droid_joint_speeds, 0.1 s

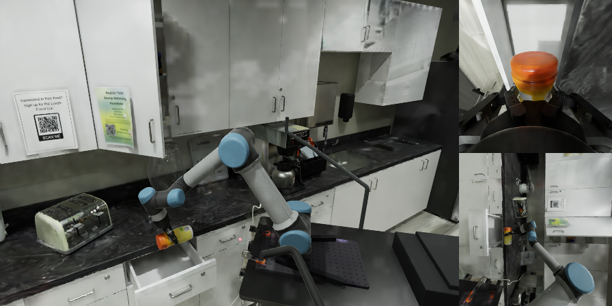R joints -182 -55 96 -117 -106 -45, 578 50 63, -25 -27 -93, 71 -70 1, 70. Camera 41 1129 901, 22 -92 -32, -97 -23 0

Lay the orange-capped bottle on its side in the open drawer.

[0.04, 0.37, 0.02, -0.41, 0.04, 0.04, 0.64]
